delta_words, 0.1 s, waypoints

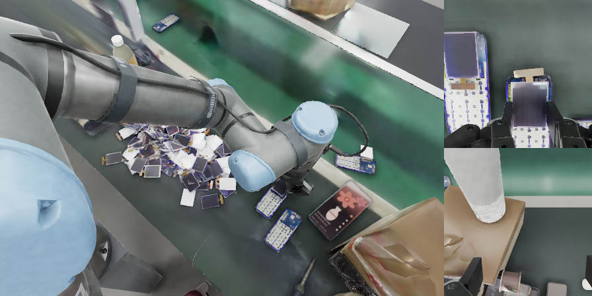R 442 317 -87, 32 88 36, 77 -2 -64, 88. L 158 708 270, 0 100 0, 76 0 -65, 33. Camera 749, 0 88 48, 100 0 0

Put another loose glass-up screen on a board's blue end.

L right 2 down 16 tipaway 0 close 33
